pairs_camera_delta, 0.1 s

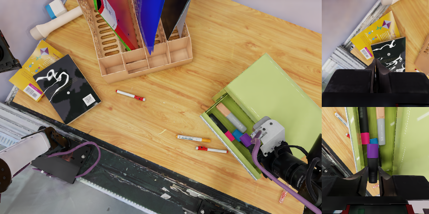R 270 127 573, -26 -29 92, 79 -61 3, 27. L -437 -132 625, -16 -25 96, 93 -35 6, 0. Camera 749, 0 -16 -99

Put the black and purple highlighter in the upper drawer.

R: position x=-6 y=-9 z=+20 rotation rx=+6.8 ry=+0.0 rz=-2.4 grip=-27 | L: position x=+0 y=+0 z=+0
